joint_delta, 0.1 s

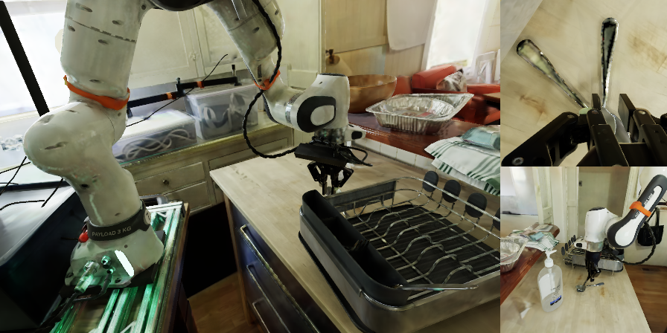R joints -2 28 14 -122 -12 150 -25, 552 137 58, 0 1 -100, -72 69 1, 24. Camera 284 -546 509, 5 90 -43, 99 -11 -11

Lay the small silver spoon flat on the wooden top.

R511525485506485521526501
